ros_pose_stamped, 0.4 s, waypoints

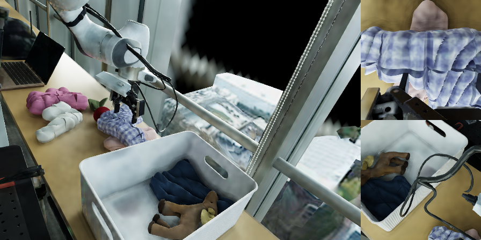R 654 263 96, -1 1 -100, -33 94 1, 88. Camera 293 -411 554, 61 63 -48, 78 -58 22
pose: {position: {x: 0.6541, y: 0.2625, z: 0.0959}, orientation: {x: 0.168, y: -0.986, z: -0.004, w: 0.004}}
gripper: {position: 0.0883}

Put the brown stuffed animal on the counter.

pose: {position: {x: 0.6507, y: 0.2404, z: 0.1600}, orientation: {x: 0.142, y: -0.990, z: -0.005, w: 0.005}}
gripper: {position: 0.0884}
